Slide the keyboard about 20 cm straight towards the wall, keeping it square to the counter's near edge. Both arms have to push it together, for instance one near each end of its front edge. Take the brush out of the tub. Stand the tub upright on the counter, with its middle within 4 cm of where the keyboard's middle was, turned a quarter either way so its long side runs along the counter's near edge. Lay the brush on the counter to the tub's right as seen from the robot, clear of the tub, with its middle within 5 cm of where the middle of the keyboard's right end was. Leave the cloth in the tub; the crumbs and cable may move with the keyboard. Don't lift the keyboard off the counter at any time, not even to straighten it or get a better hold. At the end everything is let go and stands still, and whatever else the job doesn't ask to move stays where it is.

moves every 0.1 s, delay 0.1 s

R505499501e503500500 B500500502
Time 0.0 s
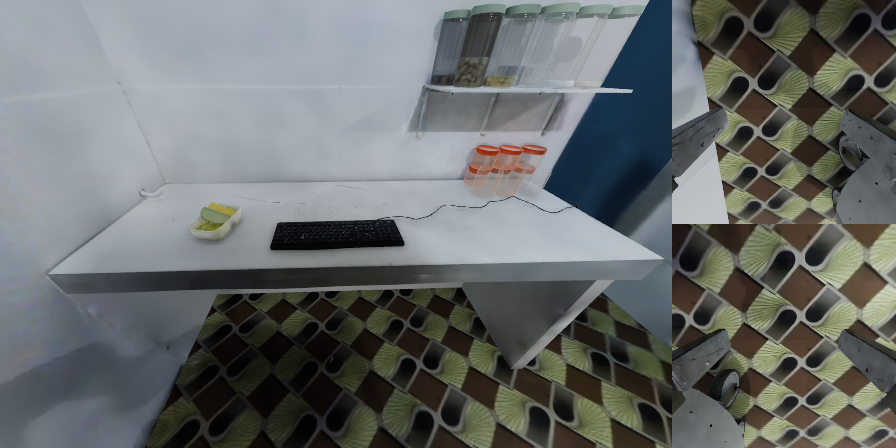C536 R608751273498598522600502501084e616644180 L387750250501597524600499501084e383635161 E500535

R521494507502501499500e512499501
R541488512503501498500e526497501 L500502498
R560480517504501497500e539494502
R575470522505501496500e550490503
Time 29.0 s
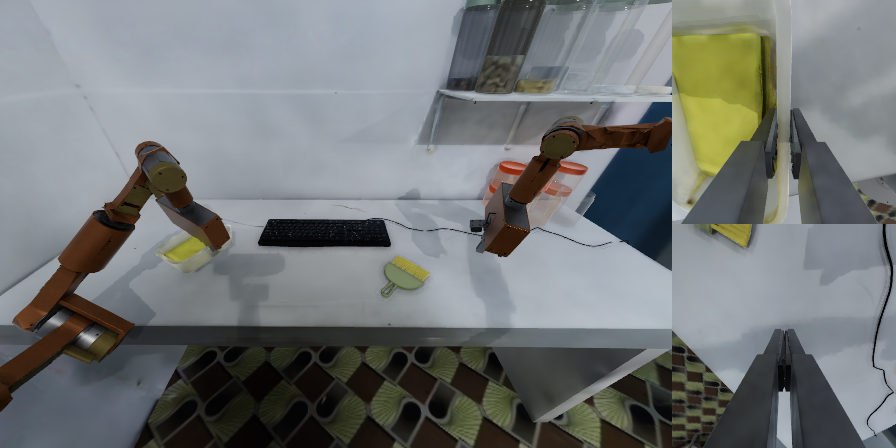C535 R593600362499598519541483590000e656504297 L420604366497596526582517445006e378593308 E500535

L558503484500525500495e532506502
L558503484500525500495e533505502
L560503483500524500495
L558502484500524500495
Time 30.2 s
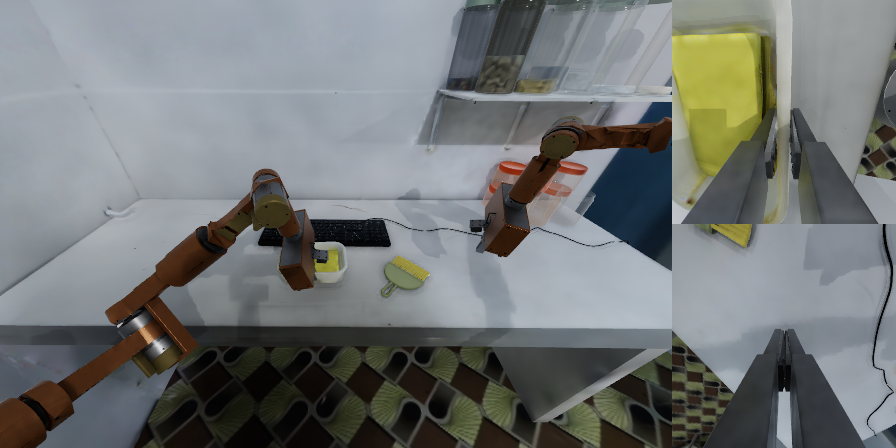C535 R593600362499598519541483590000e656504297 L488612348520596517502517401006e412593308 E500535

L509504497500503500495
L502501499
hold
hold
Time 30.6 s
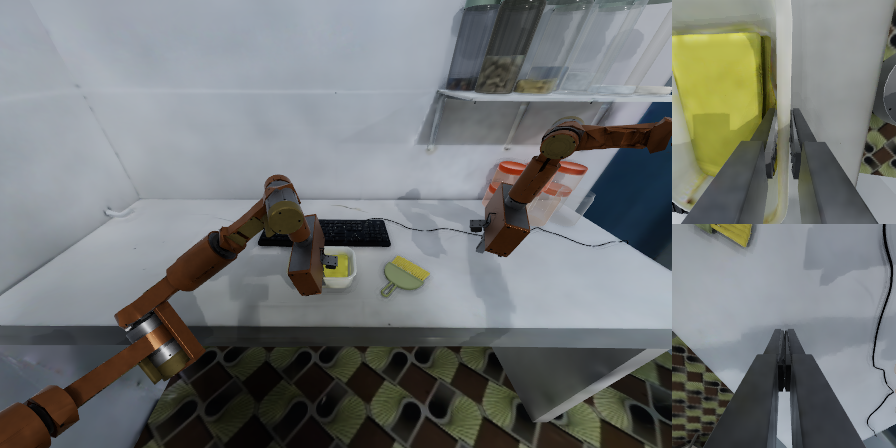C535 R593600362499598519541483590000e656504297 L491613347521596516499517401006e414594307 E500535

L500505501
L501511501
L501511500
L500508500
L500504500500500500525
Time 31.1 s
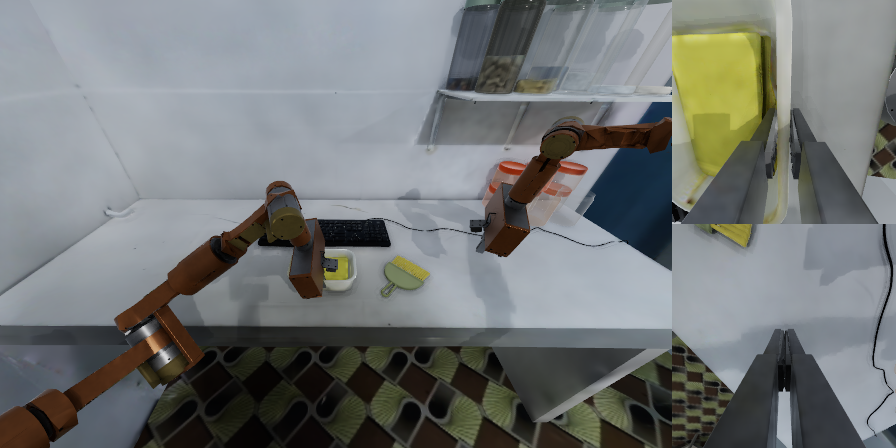C535 R593600362499598519541483590000e656504297 L491616347521596516499517401006e414595307 E500535

L500501500500500500525
L500500500500500500511
hold
hold
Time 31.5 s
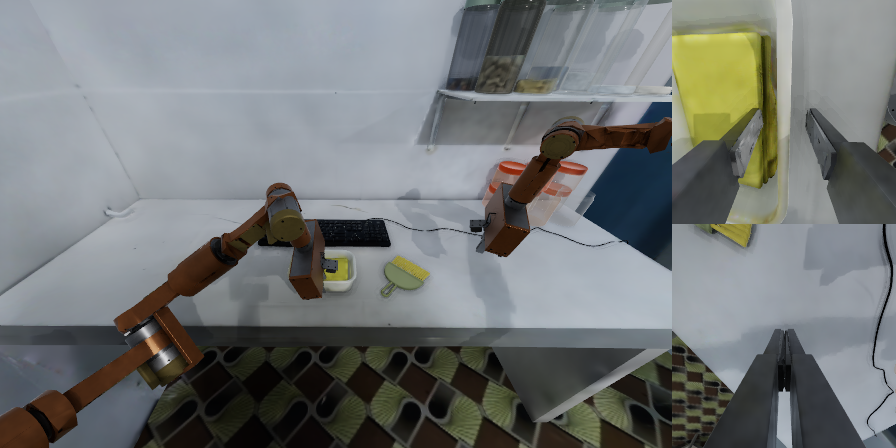C535 R593600362499598519541483590000e656504297 L491616347521596516499517401031e414595307 E500535

hold
L500495500
L499490499
L495479495
L491470492
L486470487500500500510
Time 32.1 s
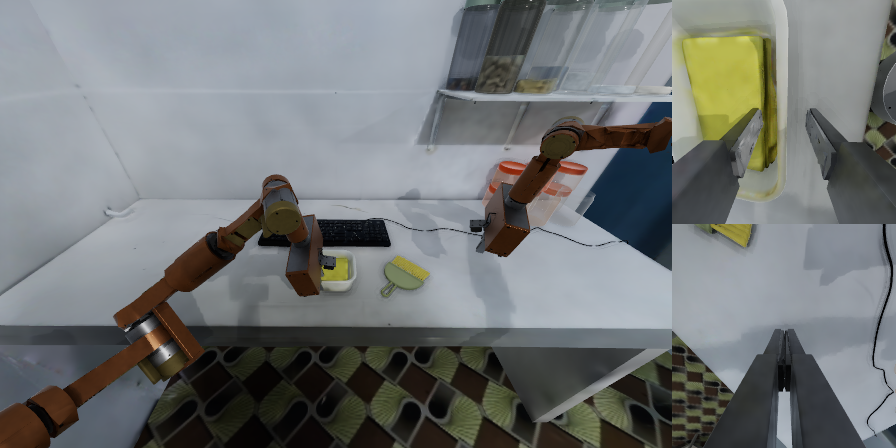C535 R593600362499598519541483590000e656504297 L489609345520597516499517401031e414593308 E500535

L482472482500500500510
L485481485500500500506
L490488490
L496495495
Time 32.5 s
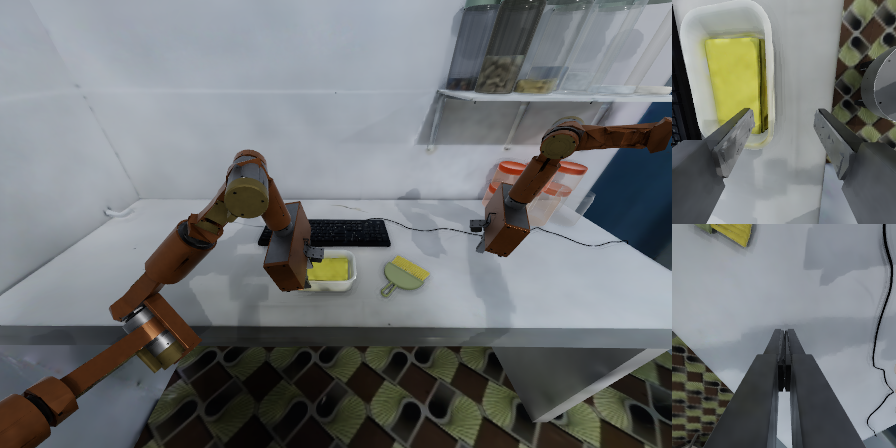C535 R593600362499598519541483590000e656504297 L482600339520597516499517401044e413590309 E500535

L499499499
hold
hold
hold
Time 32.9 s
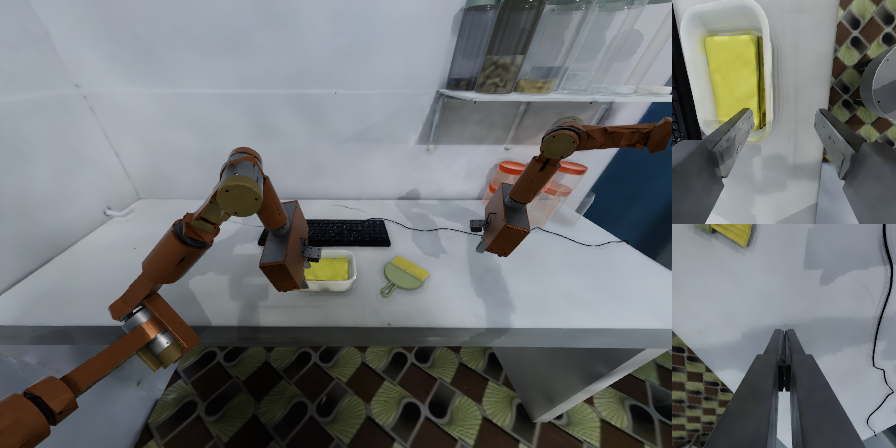C535 R593600362499598519541483590000e656504297 L482599338520597516499517401044e413590309 E500535

hold
hold
hold
hold
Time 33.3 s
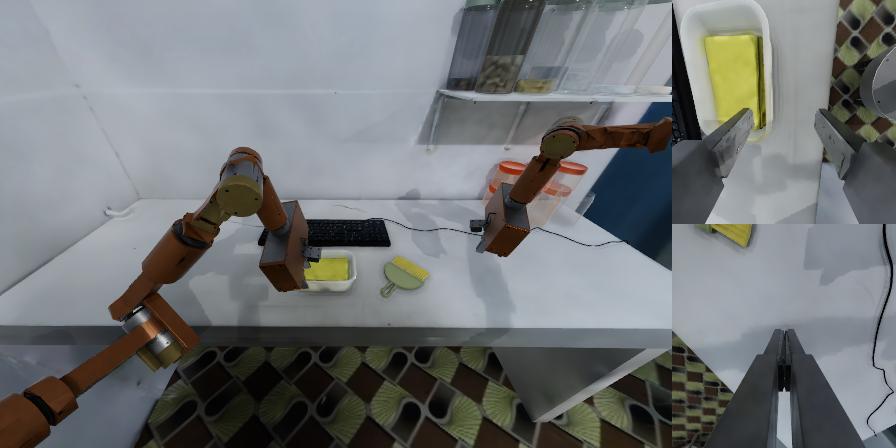C535 R593600362499598519541483590000e656504297 L482599338520597516499517401044e413590309 E500535

hold
hold
hold
hold
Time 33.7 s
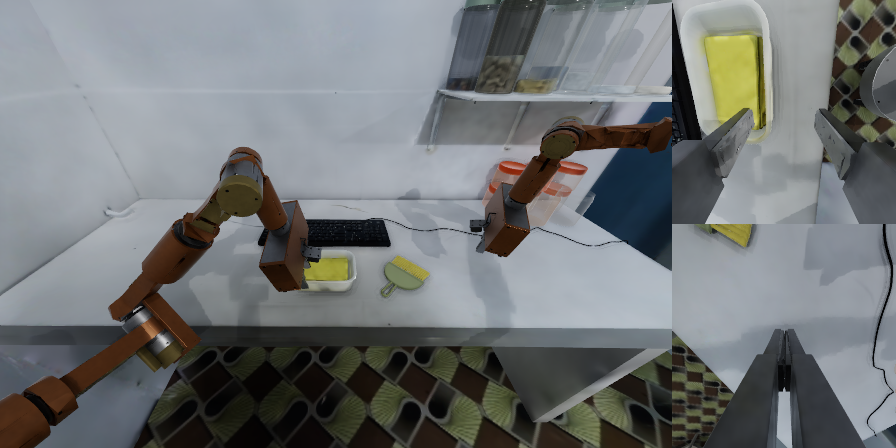C535 R593600362499598519541483590000e656504297 L482599338520597516499517401044e413590309 E500535

hold
hold
hold
hold
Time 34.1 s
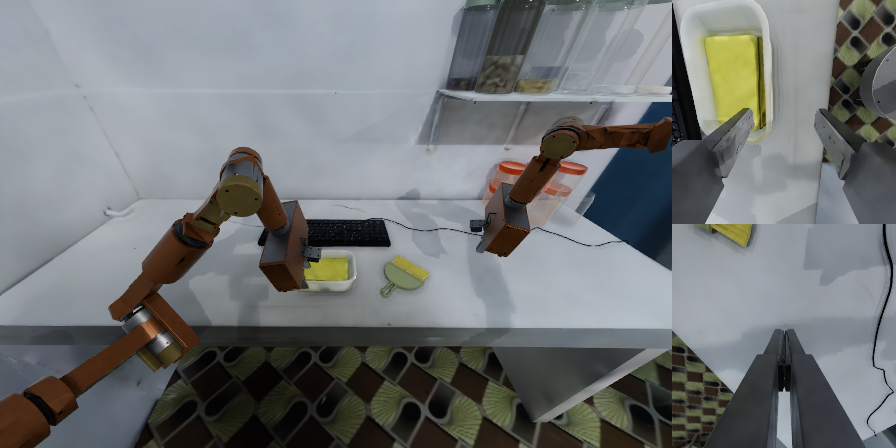C535 R593600362499598519541483590000e656504297 L482599338520597516499517401044e413590309 E500535

done
